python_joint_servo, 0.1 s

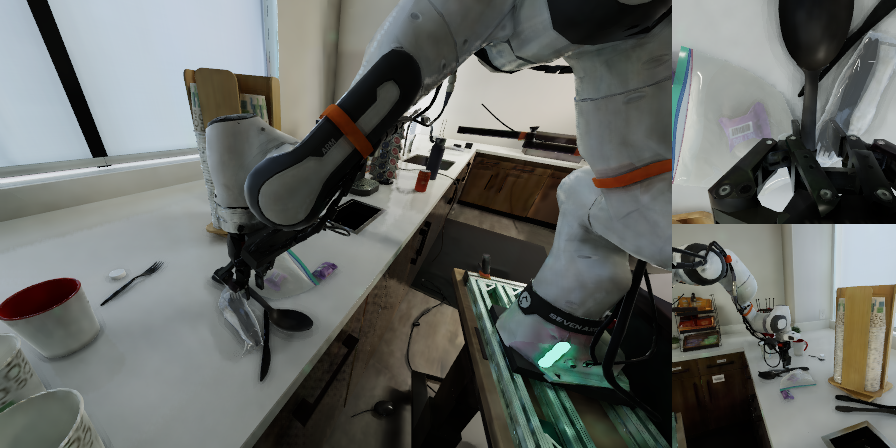R joints 3 30 12 -108 -10 138 37, 622 148 46, 1 -1 -100, 29 96 0, 35. Camera 372 456 425, 21 -85 -48, -95 -29 9
arm.servo_j([0.047, 0.527, 0.201, -1.882, -0.177, 2.413, 0.637])
arm.gripper.move(0.035)

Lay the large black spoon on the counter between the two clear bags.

arm.servo_j([0.025, 0.355, 0.239, -1.924, -0.119, 2.272, 0.603])
arm.gripper.move(0.075)
